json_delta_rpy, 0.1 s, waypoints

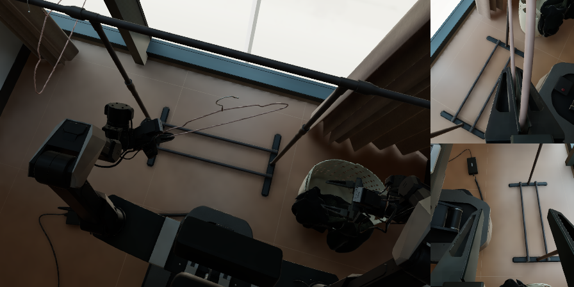R 267 -237 960, -3 89 -45, 100 5 3, 62. L 287 240 912, 44 -67 -60, -84 -55 0, 5. Camera 100 31 1821, 23 8 -97, 33 -94 0

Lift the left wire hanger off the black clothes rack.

{"right": {"position": {"x": 13.5, "y": -22.8, "z": -15.2}, "rotation": {"roll": 4.0, "pitch": 1.4, "yaw": -0.3}}, "left": {"position": {"x": -6.1, "y": -32.9, "z": -7.4}, "rotation": {"roll": -0.6, "pitch": 0.5, "yaw": -10.0}, "grip": 0.00}}
